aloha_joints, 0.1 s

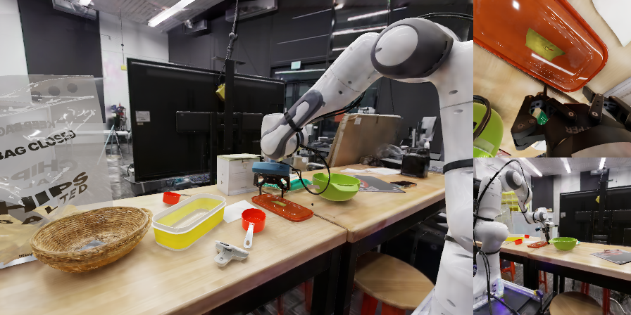R joints 5 12 -8 -121 -9 140 58, 599 -58 4, 10 -15 -98, 83 56 0, 88. Camera -25 579 323, 80 -58 -18, -58 -81 3
[0.080, 0.217, -0.140, -2.109, -0.150, 2.444, 1.016, 1.00]

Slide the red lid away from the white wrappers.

[0.081, 0.211, -0.140, -2.113, -0.153, 2.442, 1.017, 1.00]
